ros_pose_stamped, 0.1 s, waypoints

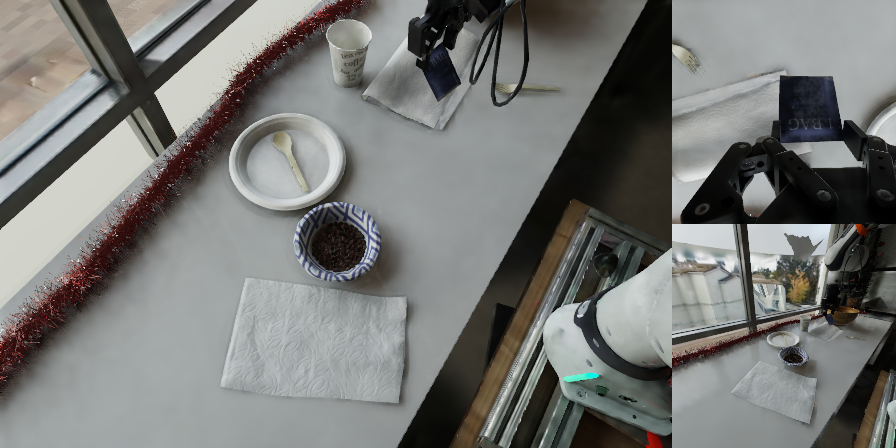R 445 -241 186, -3 0 -100, 23 97 -1, 64. Camera 260 346 735, 25 -37 -90, -84 -55 0
pose: {position: {x: 0.4448, y: -0.2413, z: 0.1862}, orientation: {x: -0.114, y: -0.993, z: 0.001, w: 0.016}}
gripper: {position: 0.0644}

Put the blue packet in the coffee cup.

pose: {position: {x: 0.4902, y: -0.2454, z: 0.2050}, orientation: {x: 0.010, y: -0.995, z: 0.000, w: -0.100}}
gripper: {position: 0.0637}
